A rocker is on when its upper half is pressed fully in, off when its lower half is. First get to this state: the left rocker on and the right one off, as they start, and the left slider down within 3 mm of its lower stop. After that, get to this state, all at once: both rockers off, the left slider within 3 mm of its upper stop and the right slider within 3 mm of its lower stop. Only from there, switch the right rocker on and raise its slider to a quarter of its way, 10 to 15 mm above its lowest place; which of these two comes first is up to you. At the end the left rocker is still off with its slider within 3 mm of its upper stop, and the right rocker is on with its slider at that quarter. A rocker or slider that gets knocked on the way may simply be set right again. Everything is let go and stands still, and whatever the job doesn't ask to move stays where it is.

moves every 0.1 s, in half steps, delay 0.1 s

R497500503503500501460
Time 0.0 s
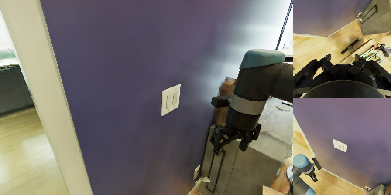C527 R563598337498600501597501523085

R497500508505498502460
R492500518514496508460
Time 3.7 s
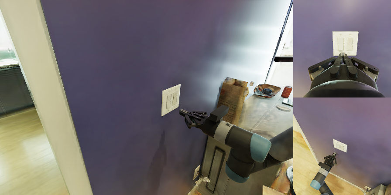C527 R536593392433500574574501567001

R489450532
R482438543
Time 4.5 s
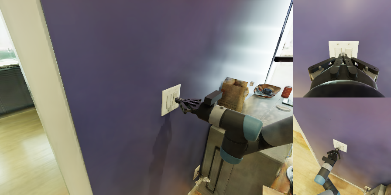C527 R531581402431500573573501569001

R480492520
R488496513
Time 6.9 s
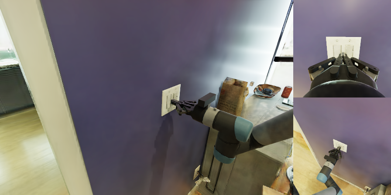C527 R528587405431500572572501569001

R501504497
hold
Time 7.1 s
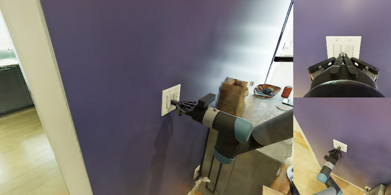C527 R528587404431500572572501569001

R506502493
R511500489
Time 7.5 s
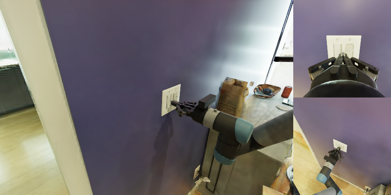C527 R529588403431501572572501569001

R508530493
R505546496
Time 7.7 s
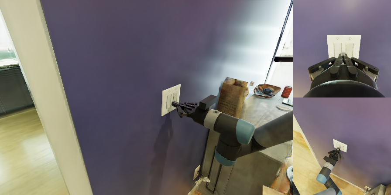C527 R529589403431501572572501569001

R503548501
R501546504
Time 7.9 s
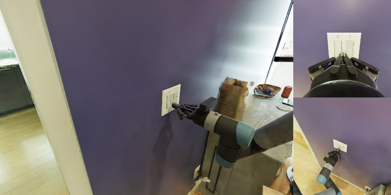C527 R529591402431500572572501569001

R498534507
R495522510
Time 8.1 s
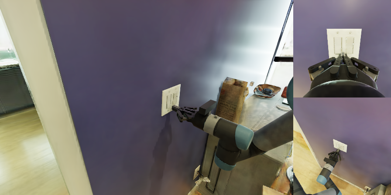C527 R529594403431500572572501569001

R495512510
R493504511
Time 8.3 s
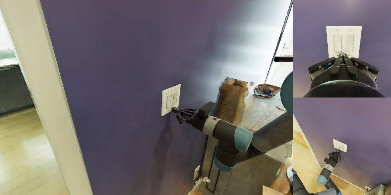C527 R529596403431501572572501569001

R495500508
R496496506
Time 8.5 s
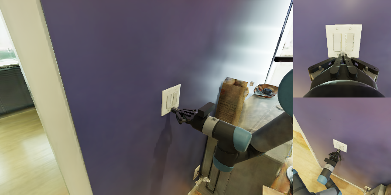C527 R529597403431501572572501569001

R497496503
R497496503
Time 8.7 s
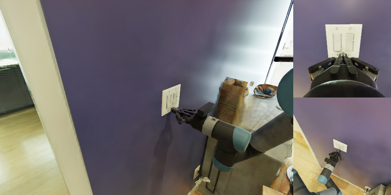C527 R529597404431501572572501569001

R499496503
R499496503
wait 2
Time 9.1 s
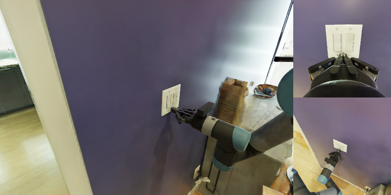C527 R528596404431500572572501569001

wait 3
R500496500
R500494500
R500488500
R500484500
R500478500
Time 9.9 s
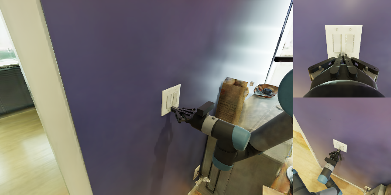C527 R528596404431500572572501569001

R500474500
R500470500
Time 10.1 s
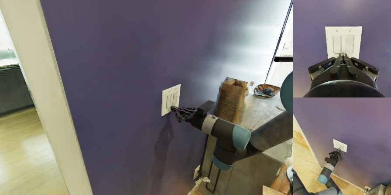C527 R528595404431501572572501569001

R500468500
R500468500
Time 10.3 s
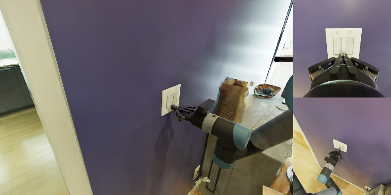C527 R528593404431501572572501569001

R500466500
R500466500
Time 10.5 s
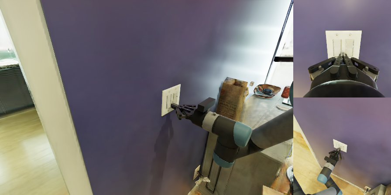C527 R528591404431501572572501569001

R500466500
R500466500
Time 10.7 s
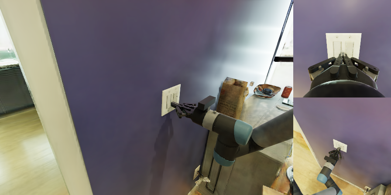C527 R528589404431501572572501569001

R500466500
R500468500
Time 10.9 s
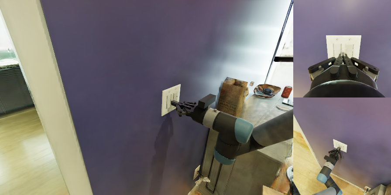C527 R528587404431501572572501569001

R500468500
R500474500
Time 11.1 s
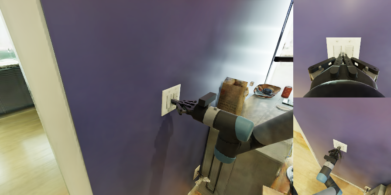C527 R528586404431501572572501569001

R500482500
R500488500
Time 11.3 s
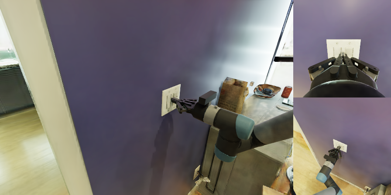C527 R528584404431501572572501569001

R502494499
R502496499
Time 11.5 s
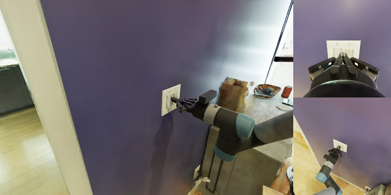C527 R528583404431501572572501569001

hold
R504498494
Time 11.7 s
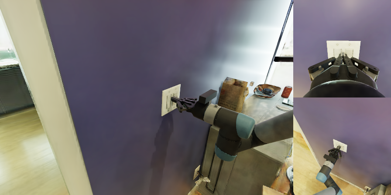C527 R528583404431500572572501569001

R509500490
R506508487
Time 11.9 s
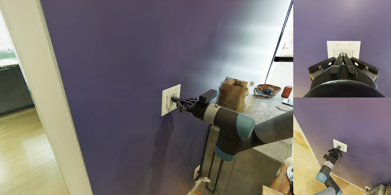C527 R528583404431500572572501569001

R502516482
R491532478
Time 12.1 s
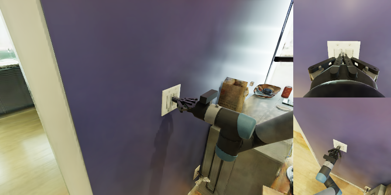C527 R529583403431500572572501569001

R484546474
R478550476
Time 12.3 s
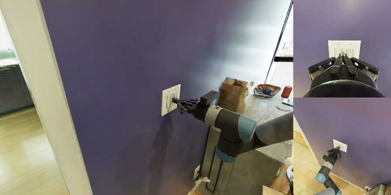C527 R529584402431500572572500569001

R477550479
R481538488
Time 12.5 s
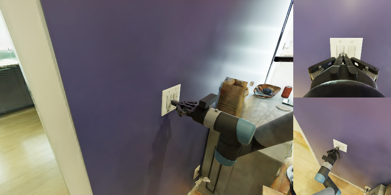C527 R527587400431500572572500569001

R483528496
R485520501
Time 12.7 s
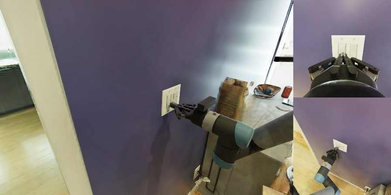C527 R526589400431500572572500569001

R488512507
R491508505
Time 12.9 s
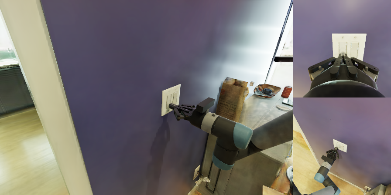C527 R525590400431500572572500569001

R493506505
R495506504
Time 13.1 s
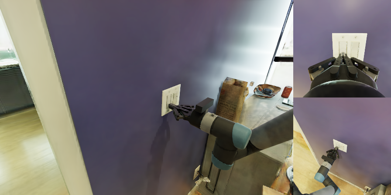C527 R525590400431500572572500569001

R496506501
R498506501
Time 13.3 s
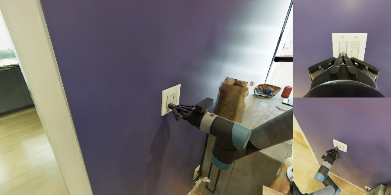C527 R525590400431500572572500569001

R498506501
R498506501
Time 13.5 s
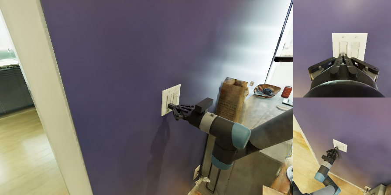C527 R524590400431500572572500569001

R498504501
hold
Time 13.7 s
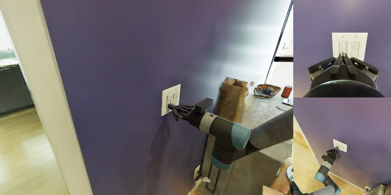C527 R524590400431500572572501569001

hold
hold
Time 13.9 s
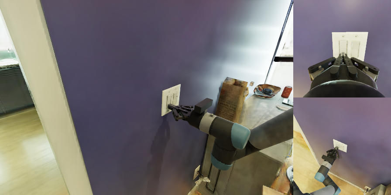C527 R524591400431500572572501569001

R506500493
R512498487
R521492494
R529482502
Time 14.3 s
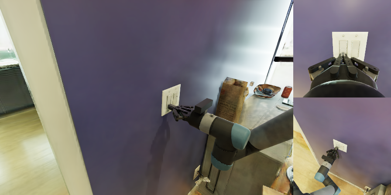C527 R525591400431501572572501569001

R545464522
R557450538
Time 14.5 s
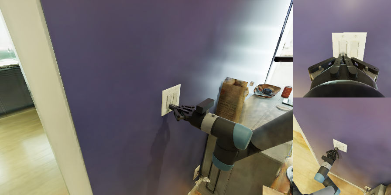C527 R526590400431500572572501569001

R567438554
R572428565
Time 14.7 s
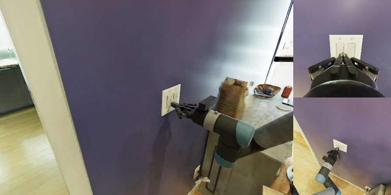C527 R529588402431500572572501569001

R563434559
R552442553
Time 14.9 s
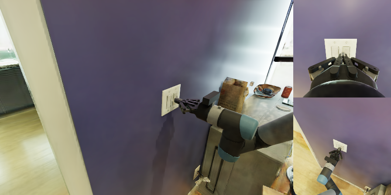C527 R533584406431501572572501569001

R535458540
R518472530
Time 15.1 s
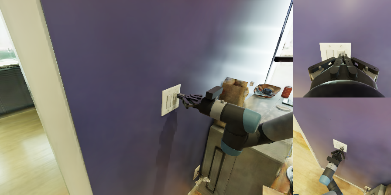C527 R536580409431501572572501569001

R506484521
R499490513
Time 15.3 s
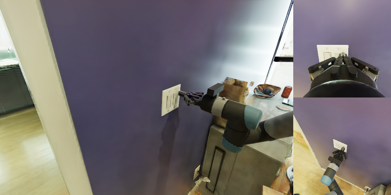C527 R537579411431501572572501569001

R497496508
R495500504
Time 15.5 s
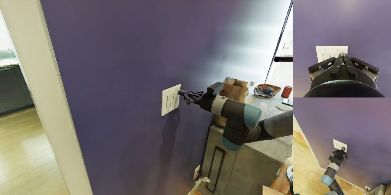C527 R537578412431500572572501569001

R496502501
hold
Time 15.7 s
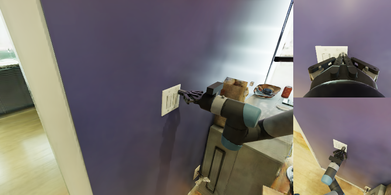C527 R537578412431500572572501569001

hold
hold
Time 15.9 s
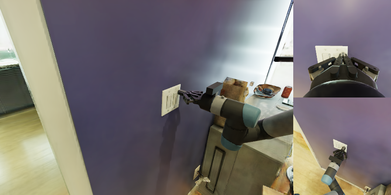C527 R537578412431500572572501569001

hold
R499502498
R497504499
R497510499
R500516500
R500522500
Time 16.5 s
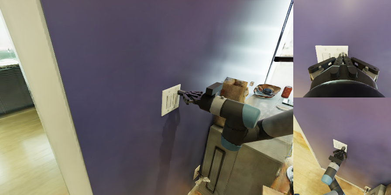C527 R536578412431500572572501569001

R500526500
R502530499
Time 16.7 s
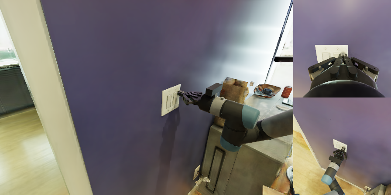C527 R536580412431500572572500569001

R501532497
R501534497
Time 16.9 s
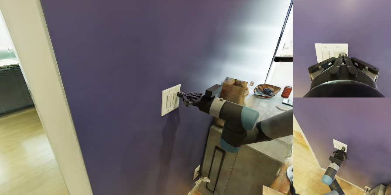C527 R536581412431500572572500569001

R501536497
R501536497
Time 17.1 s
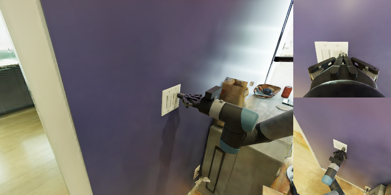C527 R536583412431500572572500569001

R502536499
R502528499
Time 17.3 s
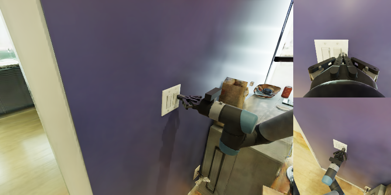C527 R536585412431500572572500569001

R500520500
R500514500
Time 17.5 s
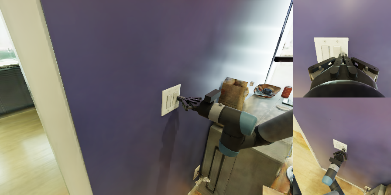C527 R536586412431500572572500569001

R502508499
R501506497
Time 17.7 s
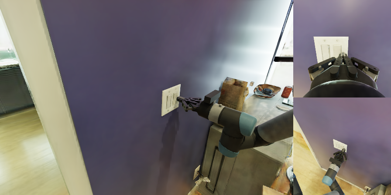C527 R536587412431500572572500569001

R501504497
R506504493
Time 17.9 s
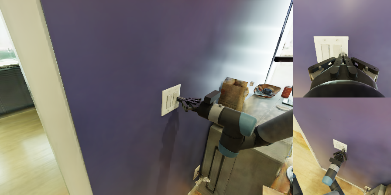C527 R536587412431500572572500569001

R511504489
R511510489
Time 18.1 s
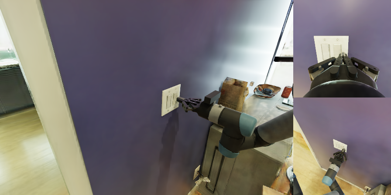C527 R537588412431500572572501569001

R511516489
R508530493
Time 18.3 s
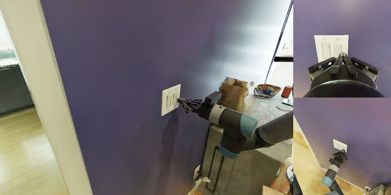C527 R537588411431501572572501569001

R505546496
R502548499
